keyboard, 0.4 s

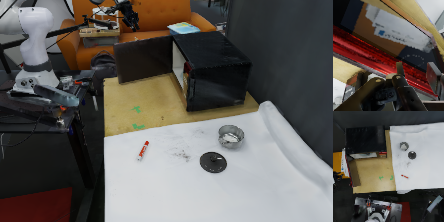R -192 570 1567, 42 89 -20, 47 -2 88, 34. Camera 899, 0 62 79, 100 0 0

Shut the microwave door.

> d9 f50 s24 q1
